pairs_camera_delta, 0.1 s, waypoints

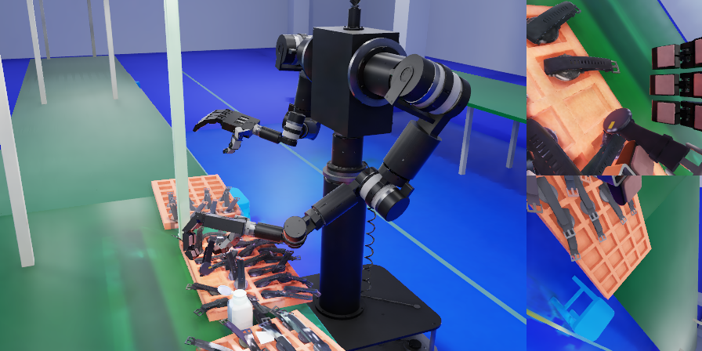R -177 -127 2318, -86 47 -18, -36 -32 88, 117, tips -37 84 167, 68 210 227, 65 238 202, 65 257 170. L -189 255 1763, -48 30 83, 83 -15 53, 51, tips -22 -98 158, -26 -149 164, -33 -171 140, -33 -189 112. Camera 945, 0 -94 -34

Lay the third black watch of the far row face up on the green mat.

R: thumb thumb_x=+0 thumb_y=+0 thumb_z=+0 index index_x=+0 index_y=+0 index_z=+0 middle middle_x=+0 middle_y=+0 middle_z=+0 ring ring_x=+0 ring_y=+0 ring_z=+0 | L: position x=-2 y=-2 z=+1 rotation rx=-6.3 ry=+1.8 rz=-2.5 grip=-7 thumb thumb_x=+1 thumb_y=+0 thumb_z=+0 index index_x=-3 index_y=+6 index_z=-5 middle middle_x=-3 middle_y=+6 middle_z=-4 ring ring_x=-2 ring_y=+6 ring_z=-4
